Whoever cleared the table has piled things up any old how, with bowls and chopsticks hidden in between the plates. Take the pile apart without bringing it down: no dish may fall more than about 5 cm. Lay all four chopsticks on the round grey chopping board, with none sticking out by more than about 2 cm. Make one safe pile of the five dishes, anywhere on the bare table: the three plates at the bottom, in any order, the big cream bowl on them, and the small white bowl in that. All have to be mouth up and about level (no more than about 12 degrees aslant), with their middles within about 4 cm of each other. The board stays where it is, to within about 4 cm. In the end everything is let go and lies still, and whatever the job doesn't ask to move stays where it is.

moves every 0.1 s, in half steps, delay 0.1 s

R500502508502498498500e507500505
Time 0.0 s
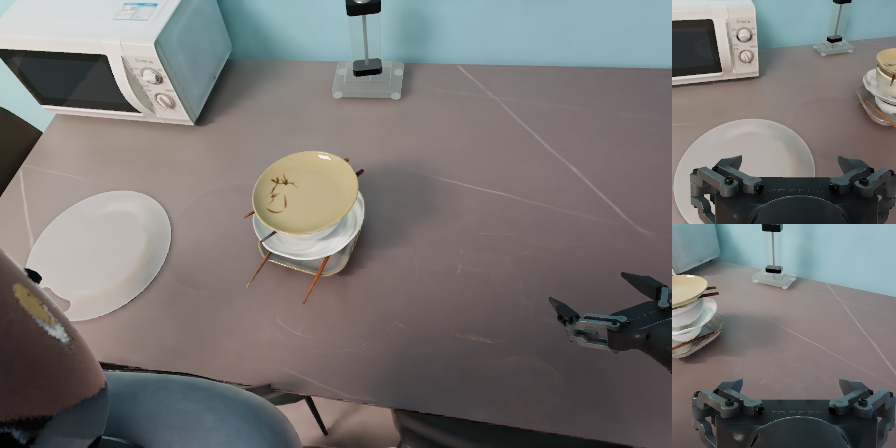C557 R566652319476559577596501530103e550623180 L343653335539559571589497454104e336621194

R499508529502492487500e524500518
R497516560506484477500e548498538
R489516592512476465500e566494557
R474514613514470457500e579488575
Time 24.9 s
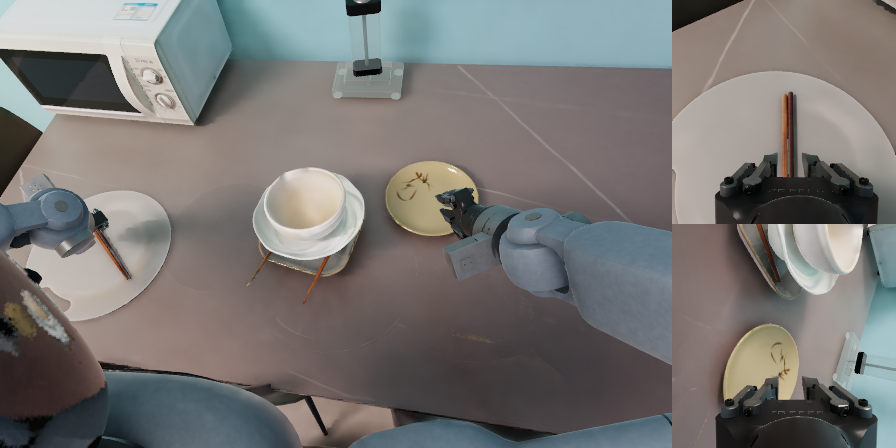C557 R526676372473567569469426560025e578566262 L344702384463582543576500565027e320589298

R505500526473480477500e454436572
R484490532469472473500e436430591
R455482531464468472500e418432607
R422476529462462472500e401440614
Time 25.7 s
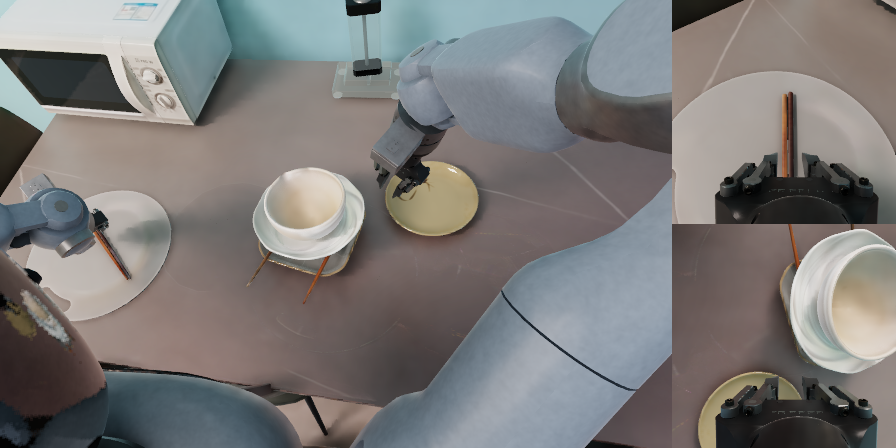C557 R496671374481597512419478553025e545546299 L344702384463582543576500565027e320589298

R399492482482468489500e425504557
R437496489491480496500e455504531
R477500498496492499500e482502513
hold
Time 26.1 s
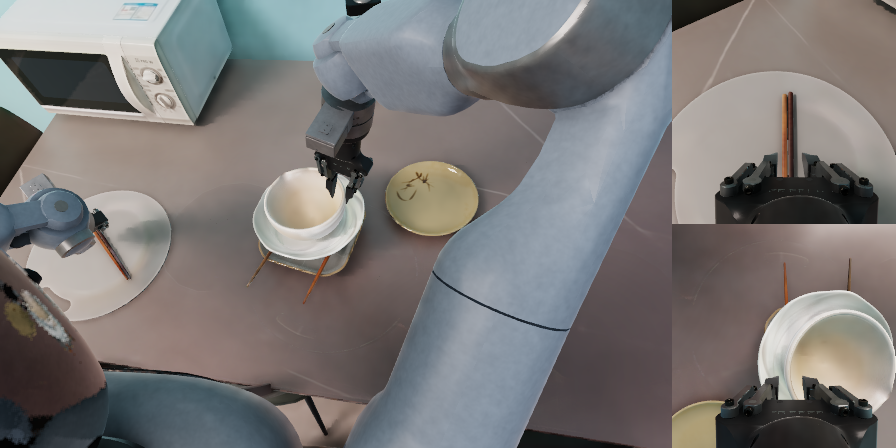C557 R482670371485599500410486541025e533546308 L344702384463582543576500565027e320589298

hold
hold
hold
R500512498
R499522496
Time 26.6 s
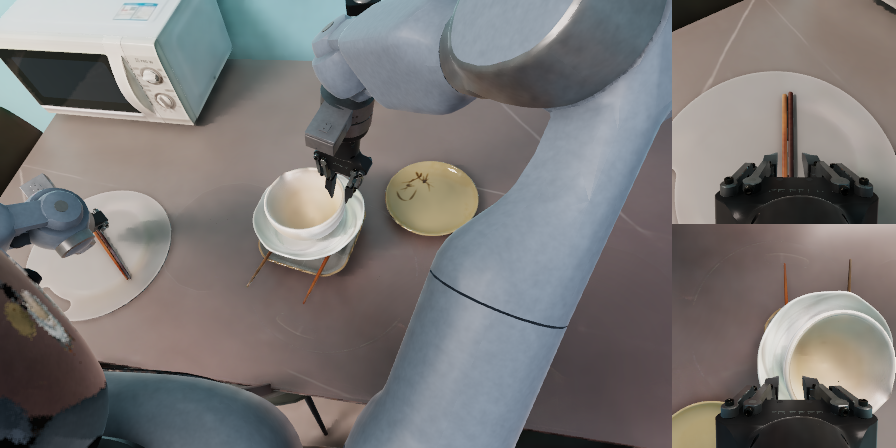C557 R482671372485599500410486541025e533547309 L344702384463582543576500565027e320589298

R499526494
R499528494e514520510
R497530496e516524511
R495528497
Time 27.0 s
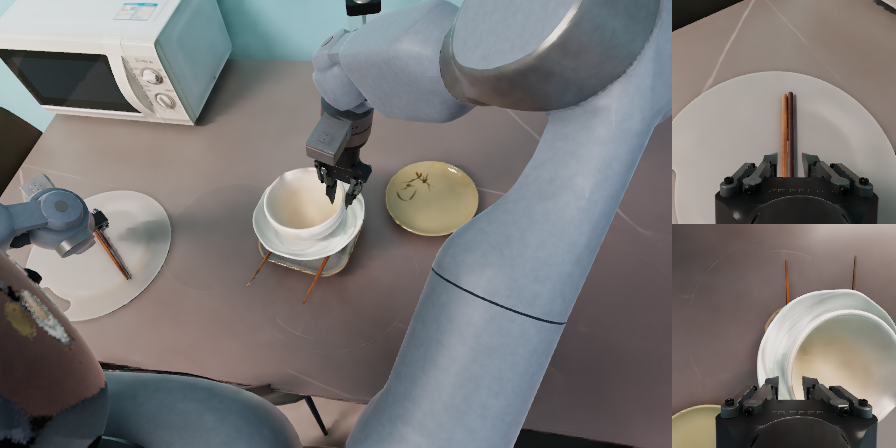C557 R481677371485599500410487541025e534549311 L344702384463582543576500565027e320589298

R496526499
R496528501
R496526501
R498514500502500500475
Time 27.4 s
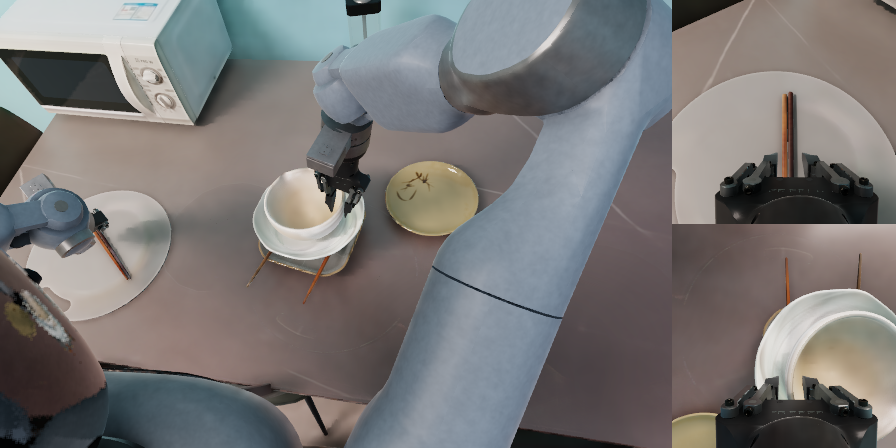C557 R480682371485599500410486541025e534553313 L344702384463582543576500565027e320589298

R502504502502500500475
R502500500500500500485e512506498
R500498500500500500492e514508497
R498498502500502502492
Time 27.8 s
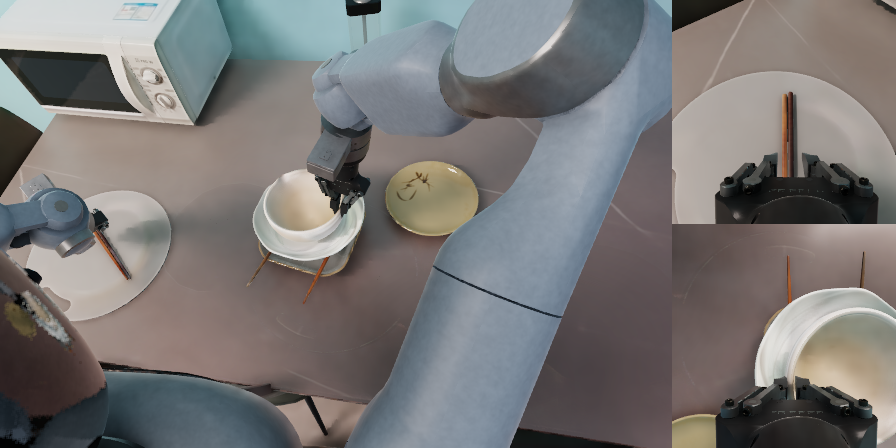C557 R481683370486599500410487541009e535554313 L344702384463582543576500565027e320589298

R498498502500502502492
R500486502
R500474502
R499466504
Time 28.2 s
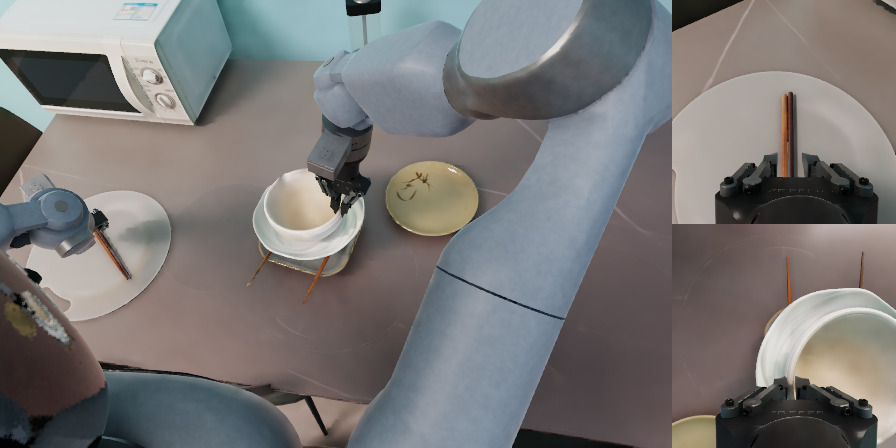C557 R481681370485599500410487542009e536553312 L344702384463582543576500565027e320589298

R496466503
R496466501
R496466501
R496466503
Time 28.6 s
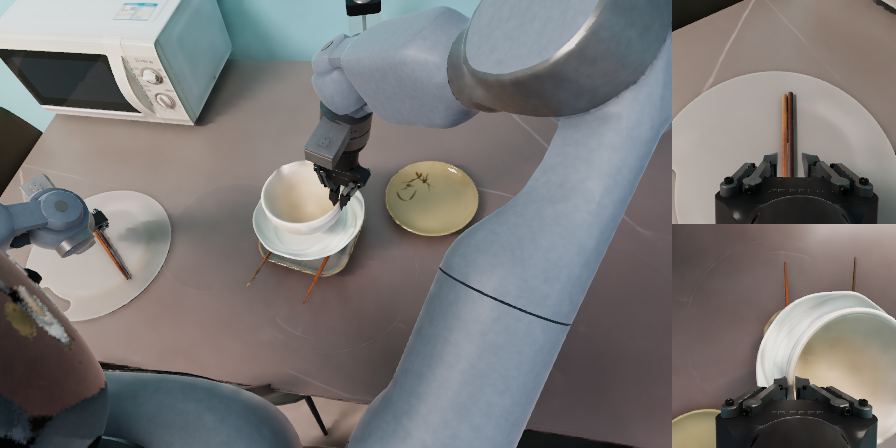C557 R481675370485599500410487542009e536550310 L344702384463582543576500565027e320589298

R498466502
R498466502
R497478505e515502491
R496490503e514506497
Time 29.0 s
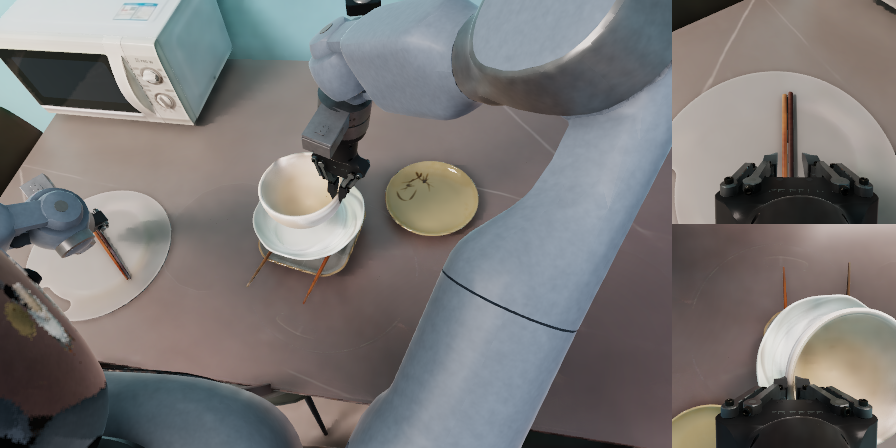C557 R481670370485599500410487541009e537548308 L344702384463582543576500565027e320589298

R498496502
R500496502
R500496502
R498496502
hold
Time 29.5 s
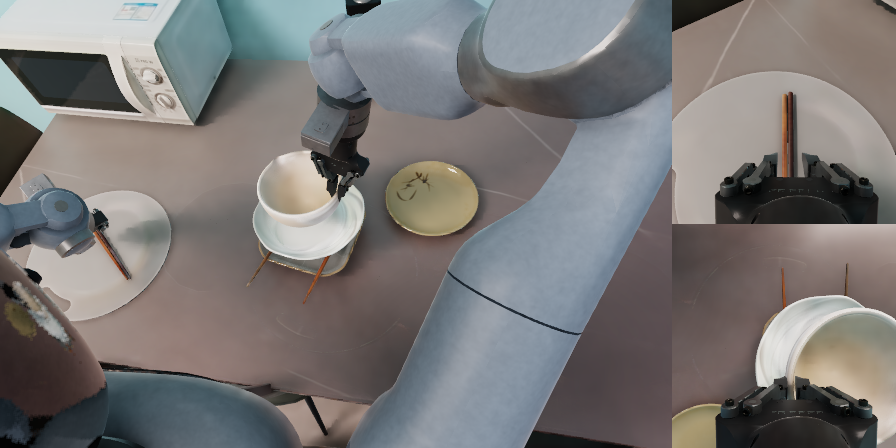C557 R481669370485599500410486542009e538549308 L344702384463582543576500565027e320589298

hold
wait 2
R514498497502500498492e502492491
R546494483505498495492e511474470
R584486462507498493492e521452439
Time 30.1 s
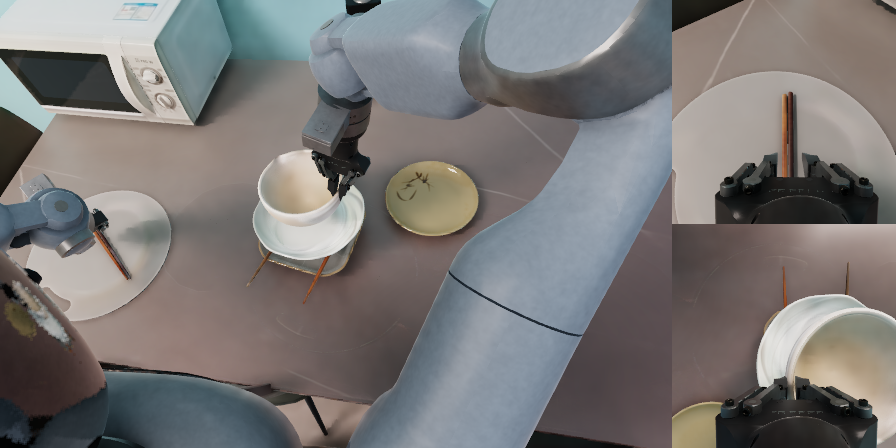C557 R484669370486599502410487541009e539546304 L344702384463582543576500565027e320589298

R608482433503498493492e527440416
R609482410e530440399
R596486395500500500492e531446393
R569490391499500504492e527458395
